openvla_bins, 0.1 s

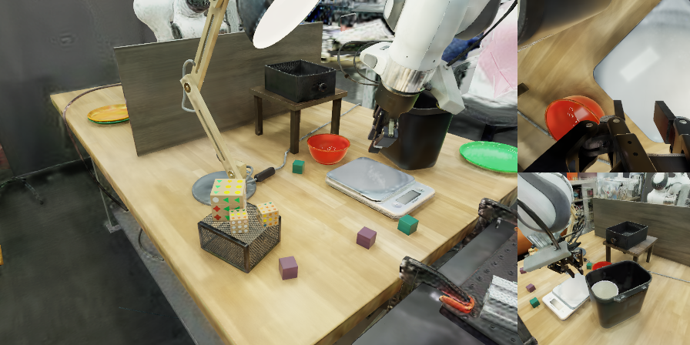R 258 -68 770, -5 62 78, -15 77 -62, 34. Camera 433, -2 -87 -49

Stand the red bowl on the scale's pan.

120 123 132 126 122 122 98
